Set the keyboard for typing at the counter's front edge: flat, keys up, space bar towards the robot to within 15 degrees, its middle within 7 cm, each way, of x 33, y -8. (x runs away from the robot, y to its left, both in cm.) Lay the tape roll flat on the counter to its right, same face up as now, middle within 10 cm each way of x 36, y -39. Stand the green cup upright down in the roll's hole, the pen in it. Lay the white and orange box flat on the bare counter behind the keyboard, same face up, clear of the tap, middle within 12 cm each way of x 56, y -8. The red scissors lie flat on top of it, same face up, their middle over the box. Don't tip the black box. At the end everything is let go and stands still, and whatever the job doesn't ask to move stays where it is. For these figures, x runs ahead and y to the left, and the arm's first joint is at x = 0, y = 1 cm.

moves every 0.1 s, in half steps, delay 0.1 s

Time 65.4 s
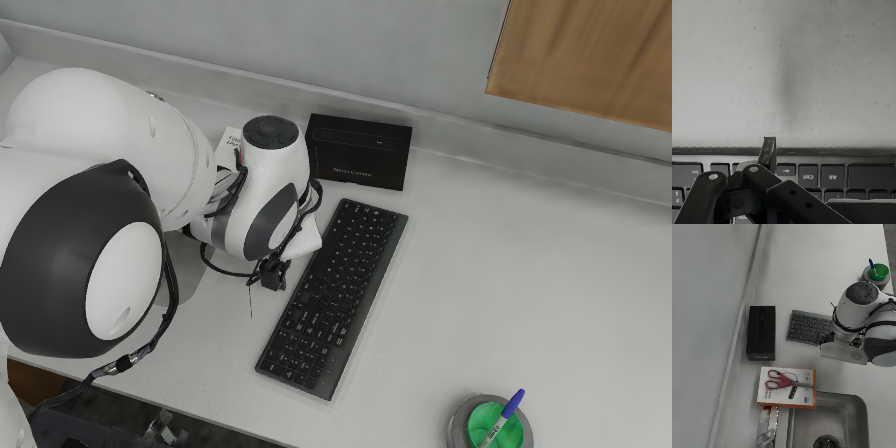C558 R476725365500600500538500593081e443577291

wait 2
R500504502
R502504502
R502504502
R502504502
R502504502
R502504502
R502504502
R502518502
R502528504
R502530504
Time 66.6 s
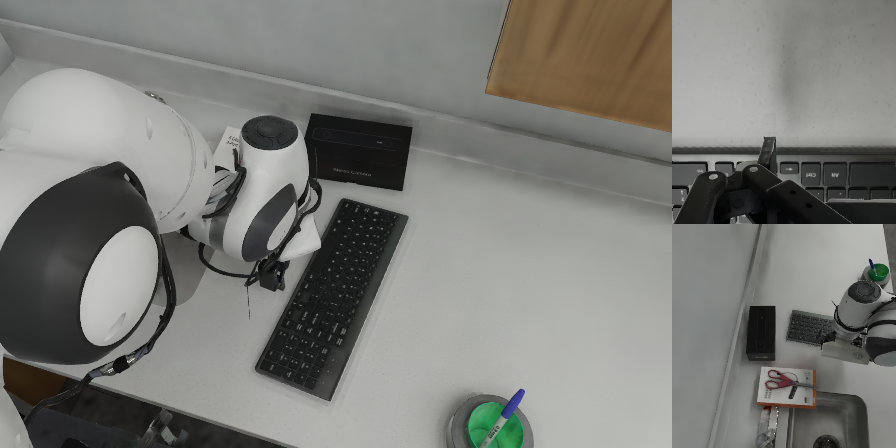C558 R476726365500600500539500592081e443577291

R500532504
R501530506
R503528508
R503524510
R503520510
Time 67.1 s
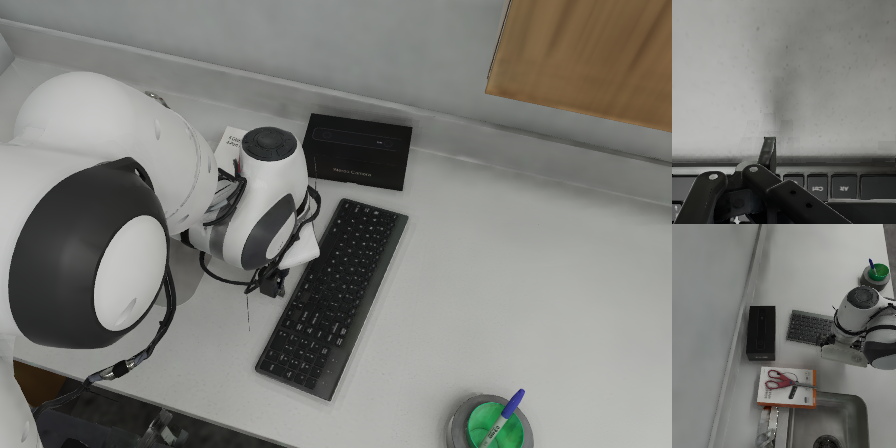C558 R475730364500600500539500592081e443579293

R505518512
R505516512
R505516512
R505514512
R505512512
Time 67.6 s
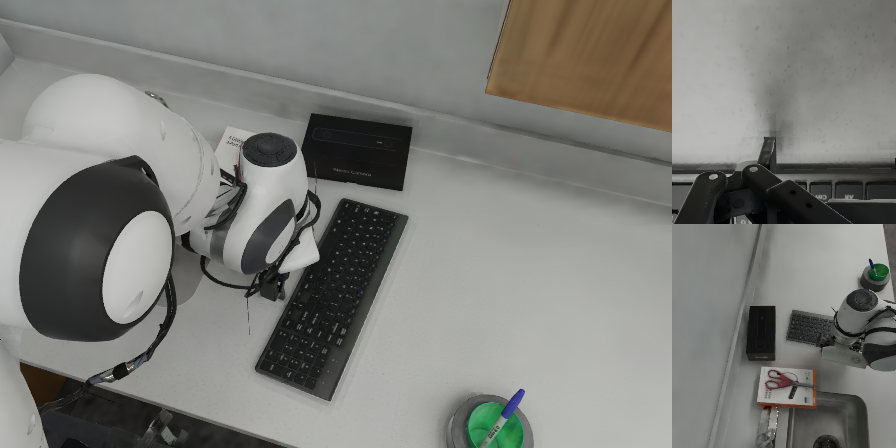C558 R475732364500600500539500592081e444580294

R503510512
R503508514
R503506514
R505506512
R505504506
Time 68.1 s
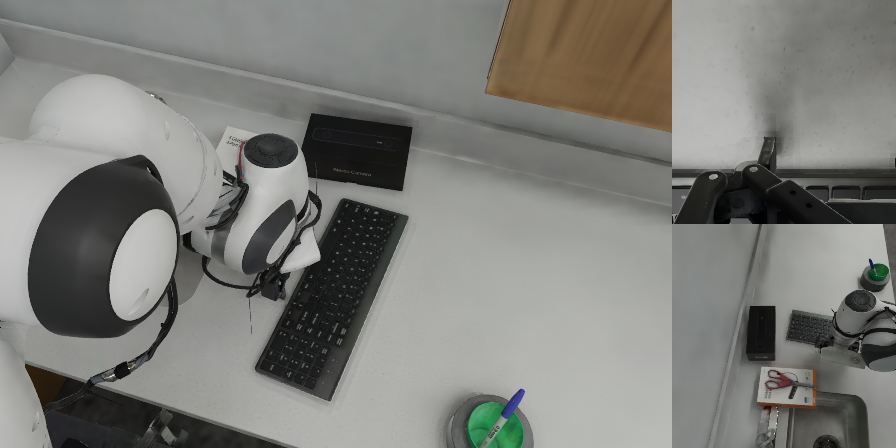C558 R476733365500600500538500592081e444581295

hold
hold
hold
R496498498
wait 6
R504498496
R509498493
R515498490
R519498488
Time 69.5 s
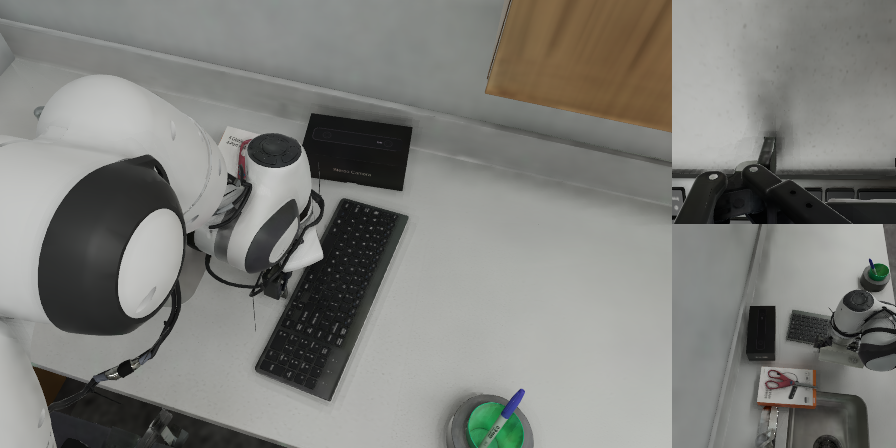C558 R476733365500600500538500593081e445581296

R523498486500496500500
R523498486500494500500
R523498486500492500500
R524498483500490500500
R528498481500490500500
